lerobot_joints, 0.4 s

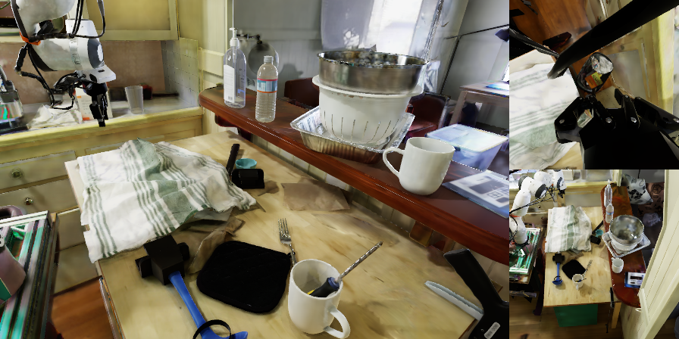R joints 38 29 32 -110 -21 142 94, 251 616 95, 2 16 -99, 23 96 16, 49. Camera 285 -588 467, 40 79 -46, 90 -43 4
{"j1.pos": 37.5, "j2.pos": 28.5, "j3.pos": 31.6, "j4.pos": -110.0, "j5.pos": -21.3, "j6.pos": 142.0, "j7.pos": 94.1, "grip.pos": 57}

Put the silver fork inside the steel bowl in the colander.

{"j1.pos": 29.7, "j2.pos": 15.9, "j3.pos": 34.7, "j4.pos": -117.4, "j5.pos": -13.1, "j6.pos": 136.8, "j7.pos": 87.3, "grip.pos": 57}
